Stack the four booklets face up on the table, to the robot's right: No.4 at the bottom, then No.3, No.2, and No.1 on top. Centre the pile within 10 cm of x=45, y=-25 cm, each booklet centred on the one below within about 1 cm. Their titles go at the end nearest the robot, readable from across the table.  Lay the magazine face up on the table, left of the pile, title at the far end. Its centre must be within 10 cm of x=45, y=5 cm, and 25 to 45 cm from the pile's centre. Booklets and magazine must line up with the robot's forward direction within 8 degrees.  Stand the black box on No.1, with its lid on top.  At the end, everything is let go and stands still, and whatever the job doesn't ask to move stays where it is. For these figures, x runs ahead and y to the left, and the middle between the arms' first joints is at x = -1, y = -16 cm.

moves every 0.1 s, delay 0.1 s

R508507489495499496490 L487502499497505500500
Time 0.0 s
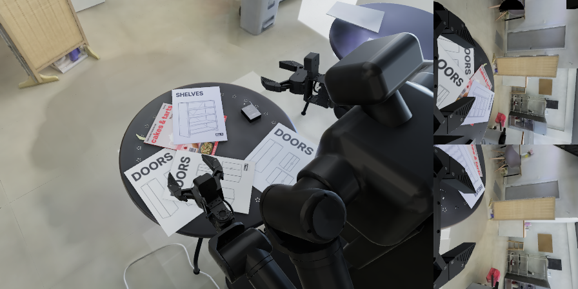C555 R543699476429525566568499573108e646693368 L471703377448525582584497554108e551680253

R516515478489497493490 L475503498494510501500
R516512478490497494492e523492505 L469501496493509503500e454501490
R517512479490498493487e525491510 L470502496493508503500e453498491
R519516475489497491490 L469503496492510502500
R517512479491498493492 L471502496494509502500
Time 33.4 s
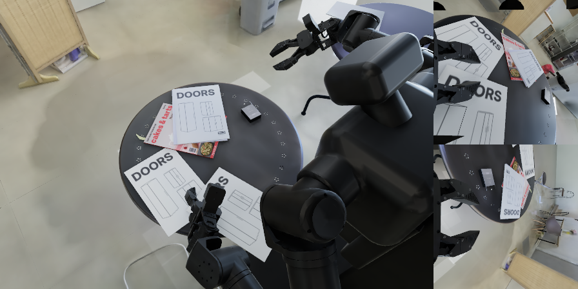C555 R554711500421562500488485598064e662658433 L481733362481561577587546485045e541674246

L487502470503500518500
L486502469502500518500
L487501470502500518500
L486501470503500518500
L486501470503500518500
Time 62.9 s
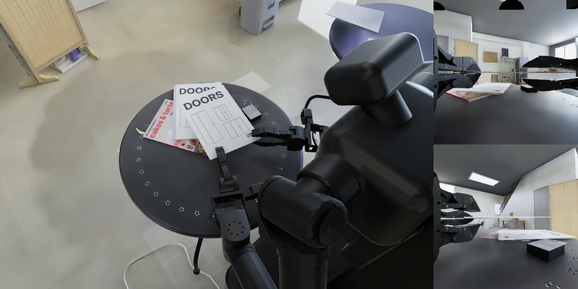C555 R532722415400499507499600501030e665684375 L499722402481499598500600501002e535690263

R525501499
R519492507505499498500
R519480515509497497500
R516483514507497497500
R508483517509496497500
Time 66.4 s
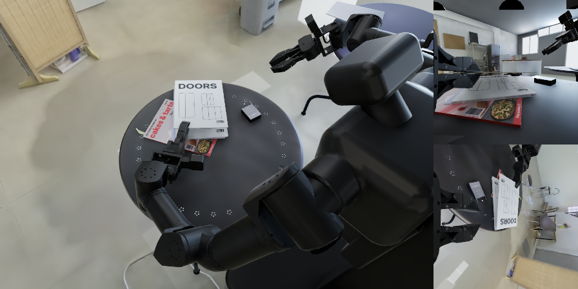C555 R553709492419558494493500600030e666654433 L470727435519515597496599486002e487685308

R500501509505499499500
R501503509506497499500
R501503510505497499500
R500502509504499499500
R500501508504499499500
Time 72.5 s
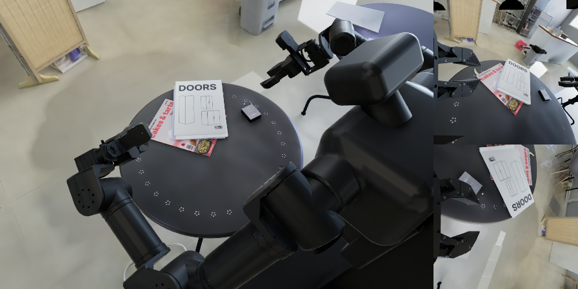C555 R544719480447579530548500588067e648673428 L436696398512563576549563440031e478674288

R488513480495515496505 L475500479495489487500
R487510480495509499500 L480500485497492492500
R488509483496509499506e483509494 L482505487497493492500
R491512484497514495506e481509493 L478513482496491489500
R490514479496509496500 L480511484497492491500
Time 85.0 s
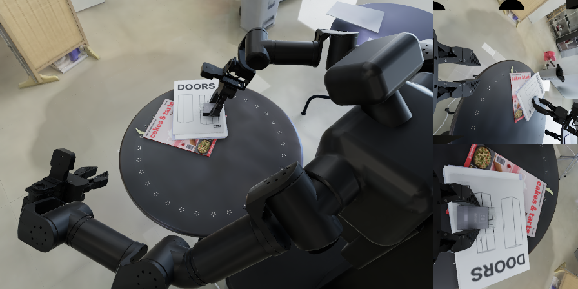C555 R490739460460591503504499600054e591655440 L406712372518571568592512464032e470665293

R477497494500498501490
R481499495
R487501498
R493504498
R498503499500500500527
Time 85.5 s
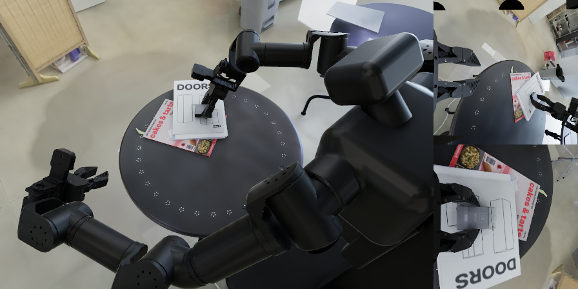C555 R482739458459591502502499600054e584654437 L406712372518571568592512464032e470665293

R500503498500500499527
R501502498499500499522
R498499497499500500509
R497497499
R497497498
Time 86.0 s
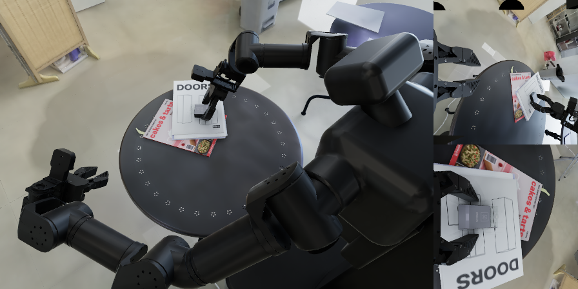C555 R483741458460592502503499600079e583654437 L406712372518571568592512464032e470665293

R497497499
R498498499
R498476500
R499454500
R496462503
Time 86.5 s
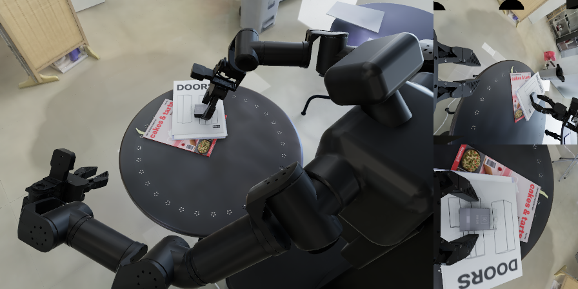C555 R483733457460592501503500600079e584653437 L406712372518571568592512464032e470665293

R497486503
R502501500
R502502501
R502502501
R502502501
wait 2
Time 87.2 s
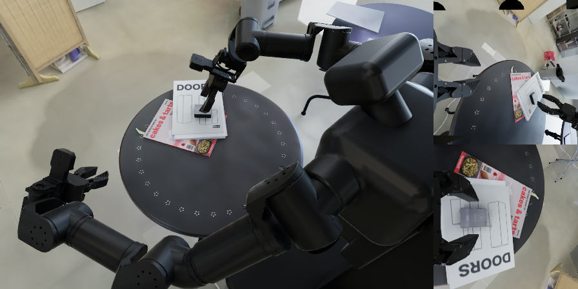C555 R482729458459591502503500600079e585649440 L406712372518571568592512464032e470666293

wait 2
R506488506501499501500 L506503514500497499505
R512477513501499502500 L512506527500494498505
R515470520501500503500 L518507533501494497500
R509478513 L512504521500497498500
R511482512500499502500 L511504521500497498506
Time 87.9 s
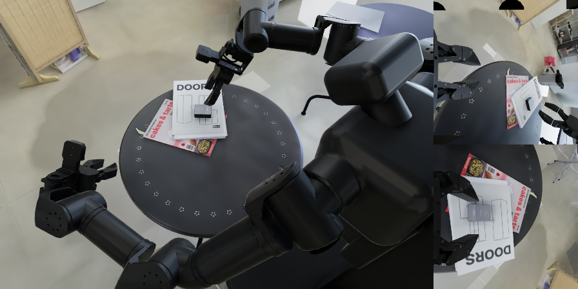C555 R488721463457590502502498600079e592648444 L411714383515570570595509471036e473670294

R515481513500498503500 L512505527500494497506
R520478521502499504500 L518507534501494497500
R512485512501500503500 L512504522501497498500
R515490511500499503500 L512504521500497498506
R522493513501498505500 L512505527500494498505
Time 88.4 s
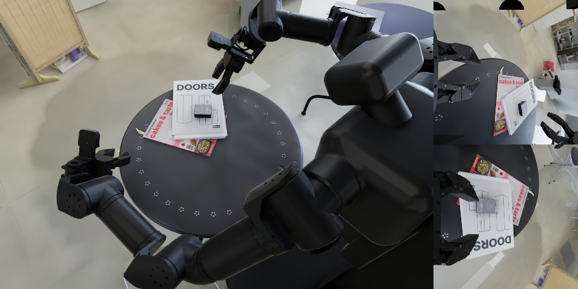C555 R495713468452588501499498600079e604645449 L416717394511570571598504481043e477675298

R530495521502499505500 L518505535501494497500
R521498512501499503500 L512504522500496498500
R520498512501498504500 L511503521500497498506
R524498513501497506500 L511504528501495498506
R534502521502499505500 L517506535501494497500
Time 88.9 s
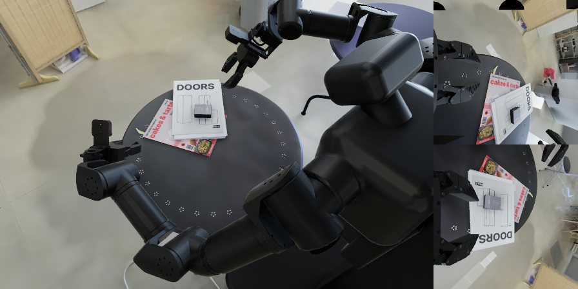C555 R507711476444583502496495600079e620645451 L424720408507569572600500490050e480679305

R524503512501499503500 L512503522500496498500
R523502511501499503500 L511501522501496498505
R526500513501498505500 L510504527501494497505
R534502520501498505500 L517505534501495496500
R523503513501499503500 L510503522500496498500
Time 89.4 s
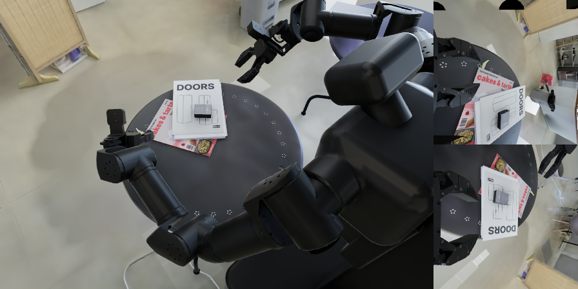C555 R520711483437577501493493599079e638643450 L431723422504568573600494500055e485683314

R523503512501499503500 L510503522500496498506
R526500513501498506500 L511505527500494498506
R535503520501499505500 L517506534501494497500
R524504513 L511504521500496497500
R523503513501499503500 L510504521500496497506e503498513
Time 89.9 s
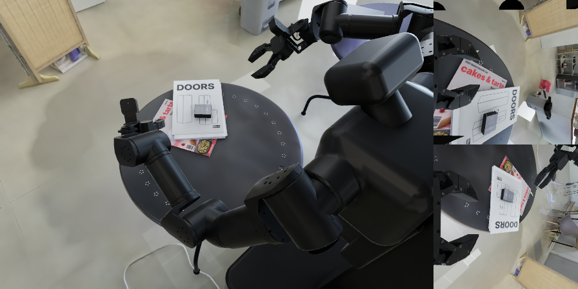C555 R533711490431573501491490599079e651641447 L438726435501568573599490509061e491684324

R526500515502498506500e521499491 L509505527500494498505e505497517
R536504521502499505500 L518507533500495497500
R524503513500499503500 L512504522500496497500
R524503514500499503500 L510504521500496497506
R526499516501498506500 L509506526500494497506e505494517
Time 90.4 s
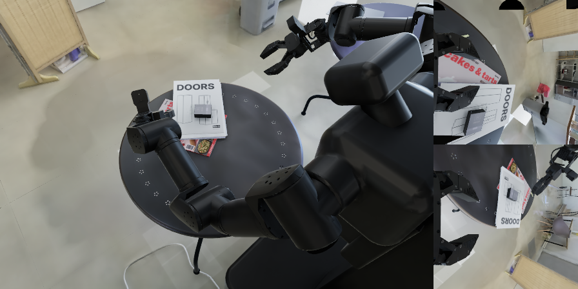C555 R544710495424565498487487598079e658639444 L443729447496568573597486518066e495683333

R535503521502499505500 L516507533501494496500e506493520
R524505513 L509505520500496498500
R510504506 L511504521500496498505
L511505527500494498505
L516505532501494497500e503488520
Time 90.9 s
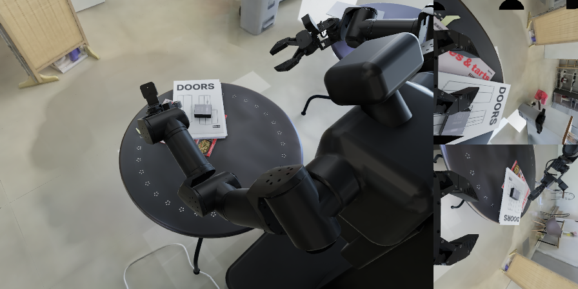C555 R553711500422562499487485598079e661638442 L450732461492568573594482528074e498680342

L509504521501496497500e496489510
L504508513499497499500
L504509514499497499500
L508508515500498498500
L503507510
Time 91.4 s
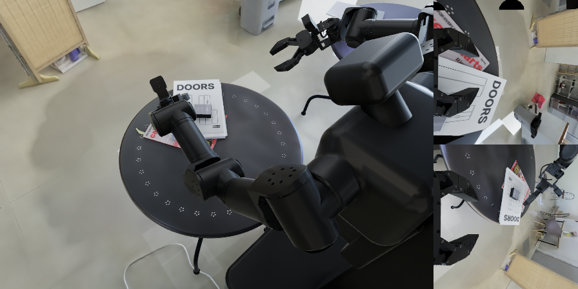C555 R553711500422562499487485598079e661638442 L455735470490568573591477534075e499675349

L501504505
L500505501
L499506500
L500508500500499500500e492497497
L500507500e491496497
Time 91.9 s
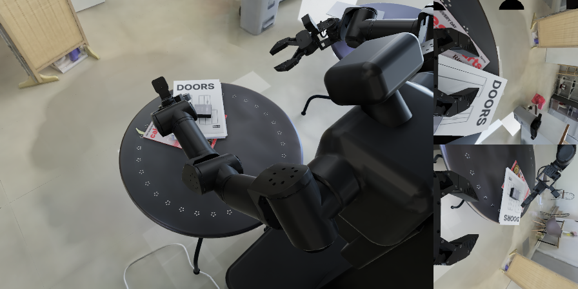C555 R553711500422562499487485598079e661638442 L456738472490567573591475535075e498673350

L496507497
L498506499
L498505500
L500504500
L500503499
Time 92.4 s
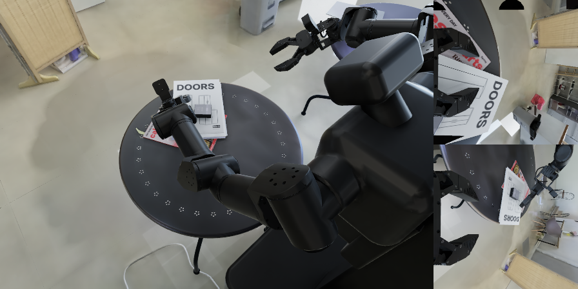C555 R553711500422562499487485598079e661638442 L455740472489567573591477535075e497672350

L500503498
L500503498
L500503498
L500503498
L500503498
L500503498
L500503498
L500503498
L500503499
L500502499
L500502498
L500502498
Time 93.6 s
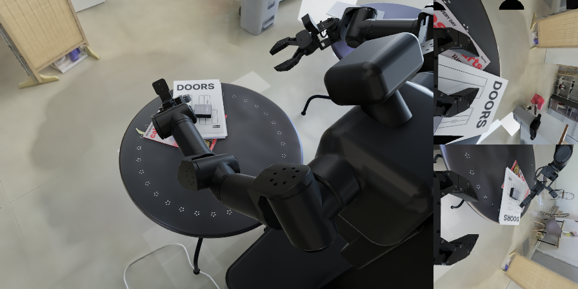C555 R553711500422562499487485598079e661638442 L455740472489567573591477534076e497672350

L501501499
L502500499
L508499499
L513499500
L519499502501502499500e498506492
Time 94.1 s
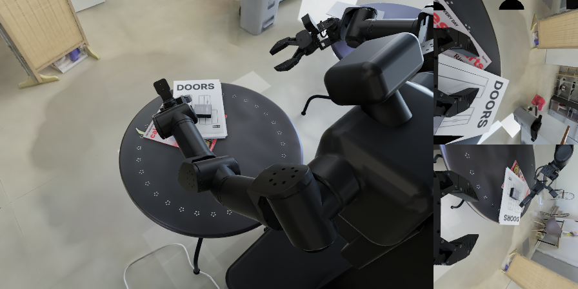C555 R553711500422562499487485598079e661638442 L456740471488568572591478535076e497673349

L522499504501504499500e496504493
L521500503500505501500
L525500505500505500500
L525500504500506500500
L526500504500506500500
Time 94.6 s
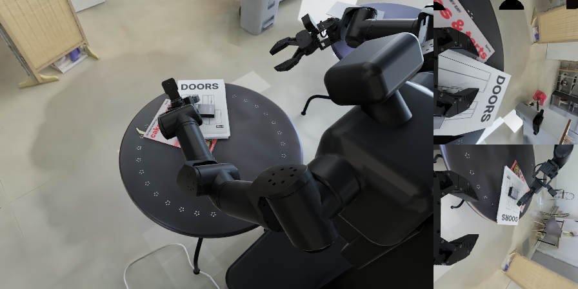C555 R553711500422562499487485598079e661638442 L466740472493568573593478529076e497676346

L526500504500506499500e496500496
L526499503500506499500e494499496
L523500502500507501500
L525500502500507500500
L526500502500506500500
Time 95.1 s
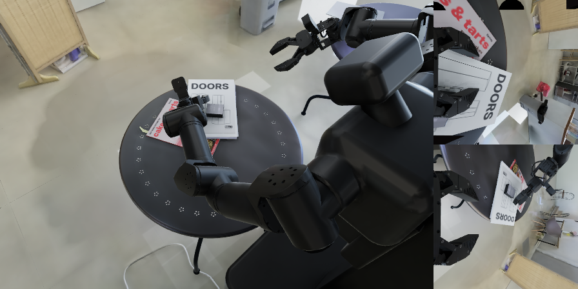C555 R553711500422562499487485598079e661638442 L476740473500568573595478520077e496676345

L526500501500507500500
L526502501500507499500e496499498
L524504500500507499500e495498498
L521505499500507501500
L520505498499506500500
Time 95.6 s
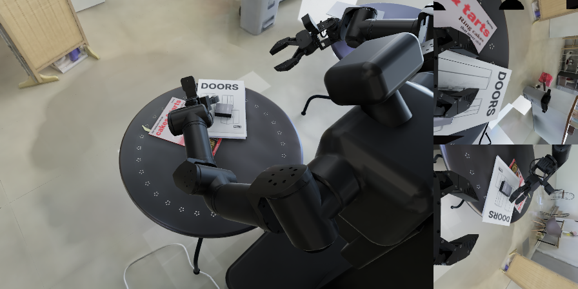C555 R553711500422562499487485598079e661638442 L486740473508567574597478510077e495676344

L520505498499505499500
L514504498499503499500
L514504497499503500500
L515505497499504500500e495497498
L515504497499504499500e494496499
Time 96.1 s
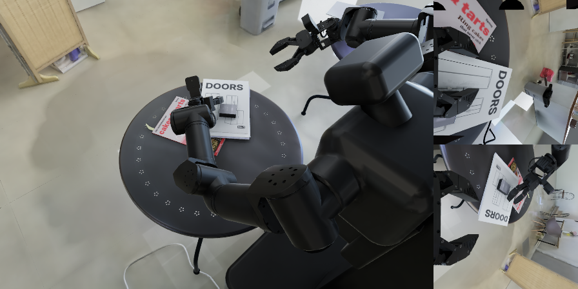C555 R553711500422562499487485598079e661638442 L491740473512567574597477505077e495676344

L511505497499504500500
L511505497499503500500
L511505497
L510504497
L508504497
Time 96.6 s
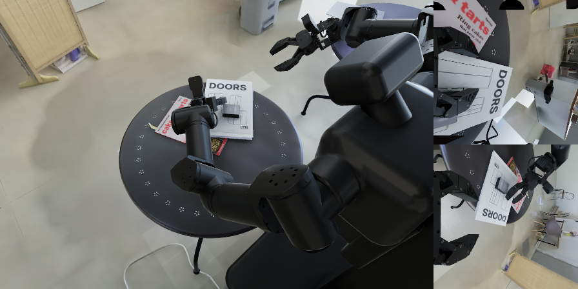C555 R553711500422562499487485598079e661638442 L493740473513567573598478503077e493675344

L507504497
L506504497
L506504498
L506504498
L506504498
L506504498
L506504498
L506504498
L506504498
L506504498
L506504498
L505500498
L503495498
L491477494499502500500
L479459492
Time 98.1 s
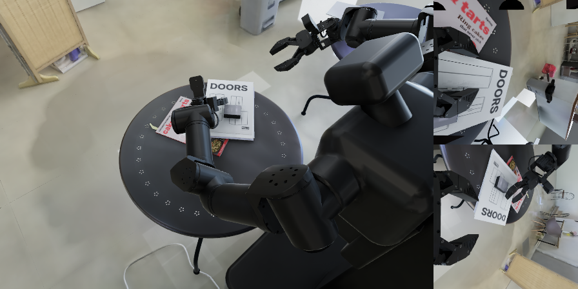C555 R553711500422562499487485598079e661638442 L494740470515570570597477502077e491674342

L468444492503502502500
L470440491504503503500
L469449484504503504500
L470453482504504503500
L473465480503504503500
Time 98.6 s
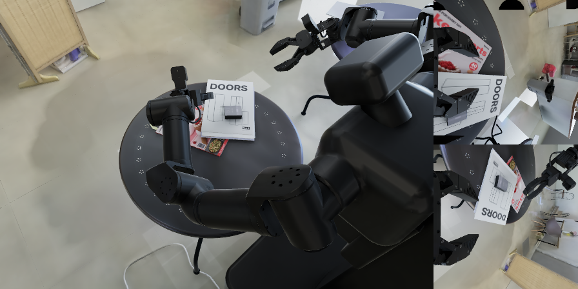C555 R553711500422562499487485598079e661638442 L477720460515570570598480498076e479668333

L475471482503503504500
L481478483503503503500
L481483481503504503500
L480486479503504503500
L479488478502504503500
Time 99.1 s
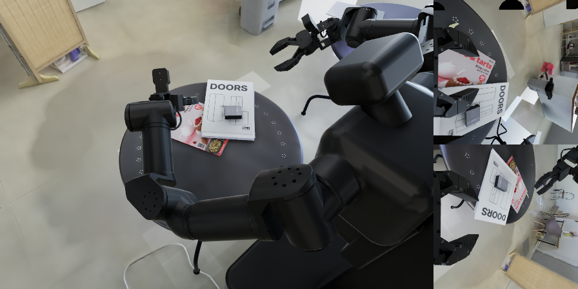C555 R553711500422562499487485598079e661638442 L464714447515570570599485493076e471664322

L489490489502503502500
L489490489502502503500
L486489483503504503500
L478491476502504504500
L488493487502503502500
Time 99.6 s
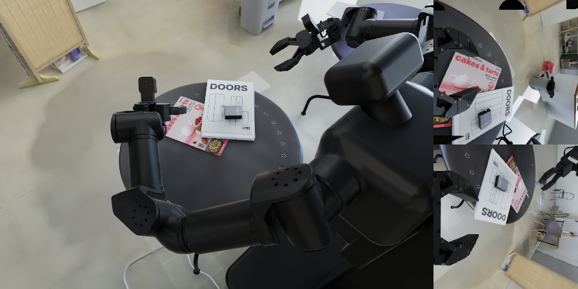C555 R553711500422562499487485598079e661638442 L454713436515570570599489489076e467660312

L490491488502503502500
L485492482502504503500
L477492476502503504500
L489493488502502502500
L490493488502503502500
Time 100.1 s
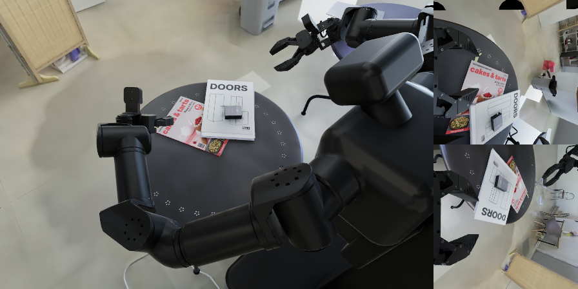C555 R553711500422562499487485598079e661638442 L445713426515571569599493486076e465657303

L486491483502505502500
L477493475502503503500
L486493487502502503500e501500489
L488494487502503503500e501501491
L486491483503504502500
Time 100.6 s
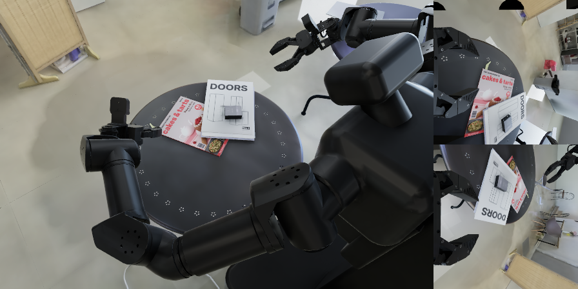C555 R553711500422562499487485598079e661638442 L437713416516571569598496481076e464655297

L476492476502503503500
L486492487501502502500
L488493488502503502500
L484492482502504503500
L475494474501503504500
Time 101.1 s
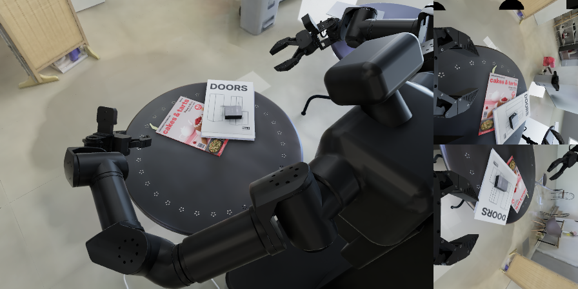C555 R553711500422562499487485598079e661638442 L427712404517571569597500476076e464653292

L487494487502503502500
L488495487502502502500
L484494482502504503500
L476494475501504504500
L486493487501502502500
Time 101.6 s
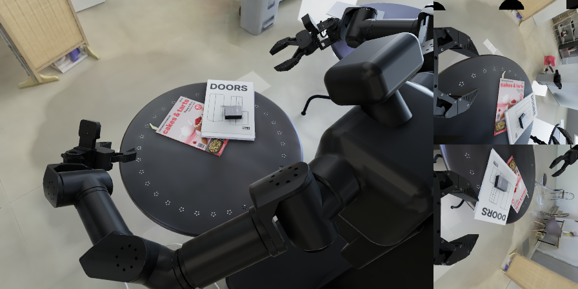C555 R553711500422562499487485598079e661638442 L417712392517571568596504472076e464651289

L487493487502502502500
L486493481502504503500
L480495476501503504500
L487494486502503503500
L493495490502503502500
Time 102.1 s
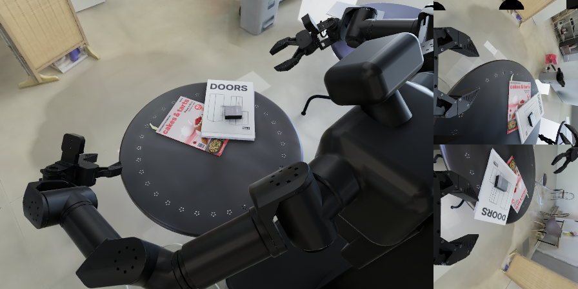C555 R553711500422562499487485598079e661638442 L409712382517572568595508469076e464650288

L496496490502503502500
L496496489502502502500
L497496491502502502500
L499496495502503502500
L499496497501502502500
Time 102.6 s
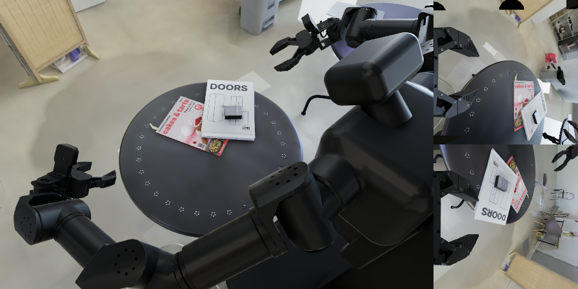C555 R553711500422562499487485598079e661638442 L407713375517571568594510466076e464651286

L499495498
L500495498502502501500e501504500
L501495499502503501500e501505502
L499495500502502501500
L500494502502502502500
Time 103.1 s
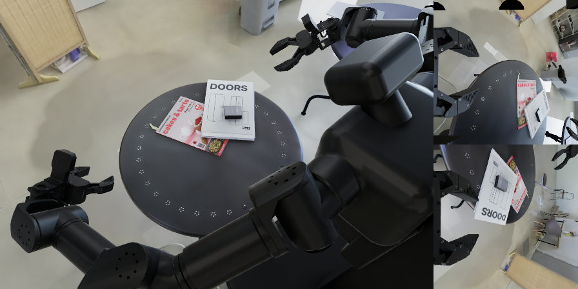C555 R553711500422562499487485598079e661638442 L406713371517572567593511465076e464651286

L501494505
L502493506
L502493506
L502493506
L501493506
L501495504
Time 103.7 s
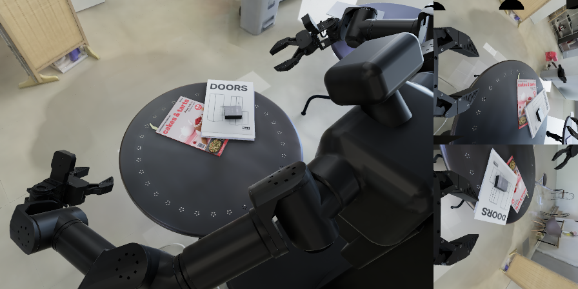C555 R553711500422562499487485598079e661638442 L406713372517572568593512464076e464651286

L501497503
L501498502
hold
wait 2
R497500502500501501500e499502500
R488501509500505502500e494506502
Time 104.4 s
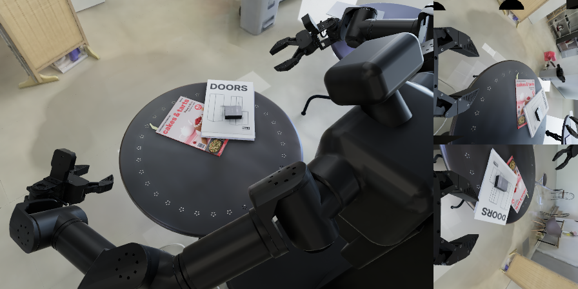C555 R553711501421562499487485598079e660639442 L406712372517571568592513464076e464651286

R476503517500509503500e486512504
R464503522500512504500e478518506
R455504526500515505500e471522507
R448503527500518505500e464524507
R444505525499519504500e457525506
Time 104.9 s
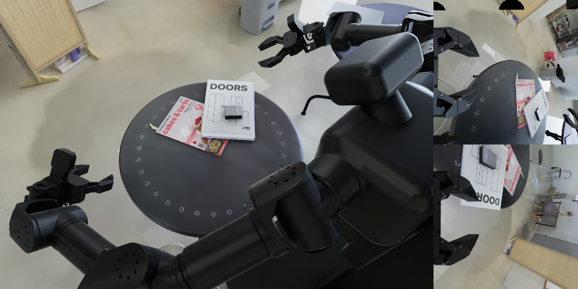C555 R535714514420557521514484598079e648648445 L406712372517571568592513464076e464651286

R440505520498519503500e450524504
R440505514498519501500e446522502
R441504504498518500500e443518499
R443503495498517498500e442514496
R447503485498515496500e441510492
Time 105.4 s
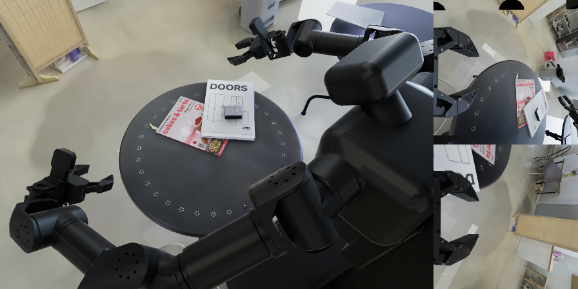C555 R510718521431557544544486588080e625657446 L406712372517571568592513464076e464651286

R450500477498512495500e443506490
R456498472499510494500e447502488
R463495470500508493500e452499486
R468493469500505493500e459497486
R475492473500504494500e467496488
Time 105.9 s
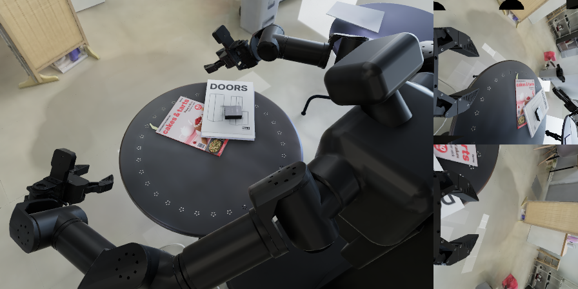C555 R490719510449565556560480578080e599660441 L406712372517571568592513464076e464651286

R482493480500503496500e476496490
R490495488e487498494
R497498496e496499498
hold
hold
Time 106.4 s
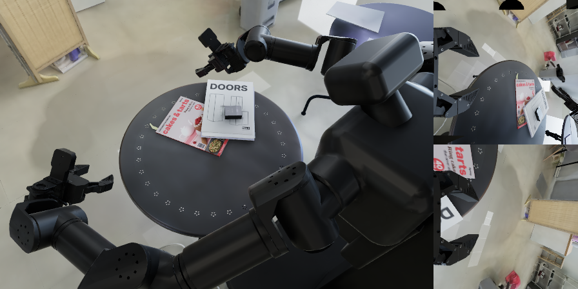C555 R483716503454568557561478576080e590659437 L406712372517571568592513464076e464651286

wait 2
R500513493
R499526486
R500533482
R500532482500500498500
R500528485
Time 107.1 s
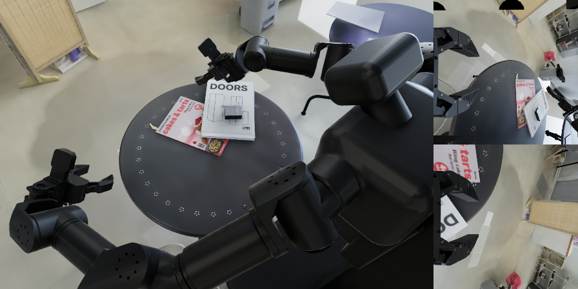C555 R483726498454568558562477575080e590663435 L406712372517571568592513464076e464651286

R499526485
R501518491
R501515494
R500514496
R501515496
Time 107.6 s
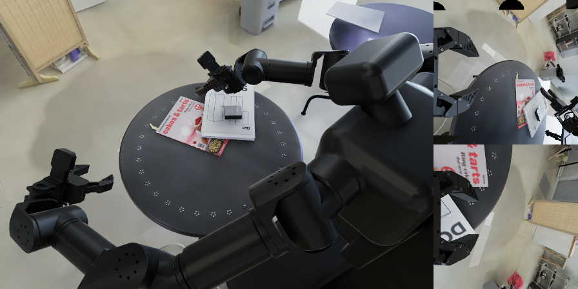C555 R482734494455568558561477575080e588666431 L406712372517571568592513464076e464651286

R501512496
R500507497
R500507498e499497502
R500508499e499497502
R502507503
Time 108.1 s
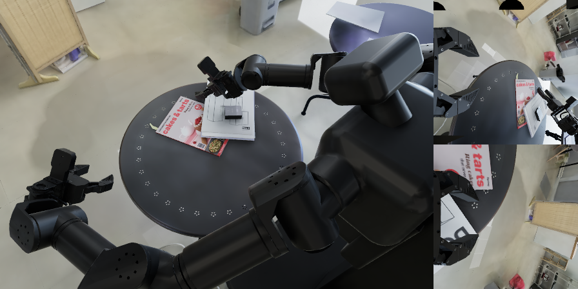C555 R482738492455568557561477576080e587667430 L406712372517571568592513464076e464651286

R501506501
R499505499
R499504499
R500503499
R501503499
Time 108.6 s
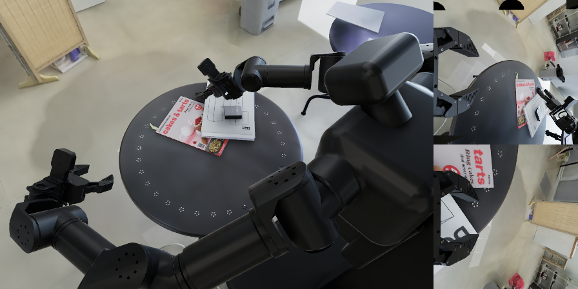C555 R482740493455568558562477575080e587666430 L406712372517571568592513464076e464651286

R501503499
R501503498
R501503498
R502503498
R501503498
R501503499
R501503499
R502502499
R502502499
R501502499
R501498499
R501493499
R508487503496495502500
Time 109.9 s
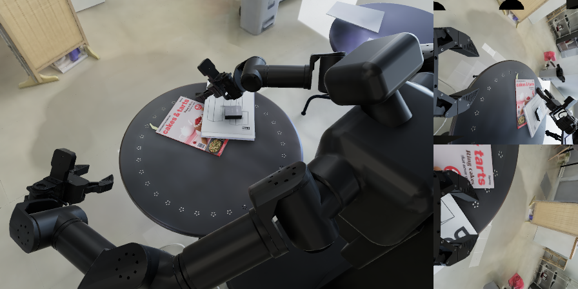C555 R482740492455569557561476576080e590666432 L406712372517571568592513464076e464651286

R514480508493491504500
R524482518492490505500
R524488515490487506500
R527492515490487506500
R527493516490487506500
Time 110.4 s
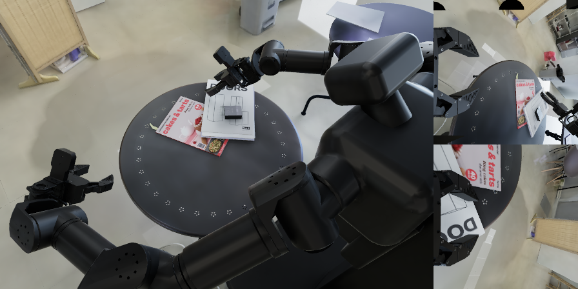C555 R493737494439573532543497590080e605663441 L406712372517571568592513464076e464651286

R526493515489487506500
R526492518491488506500
R516492516496493504500
R512494513496494503500
R509493508495492504500
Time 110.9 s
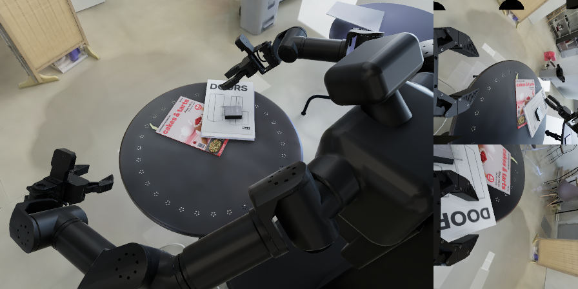C555 R504737496429571505523516596080e615658446 L406712372517571568592513464076e464651286

R512494513496494503500
R508494510498496502500
R501497508
R497500504500499502500
R497502502
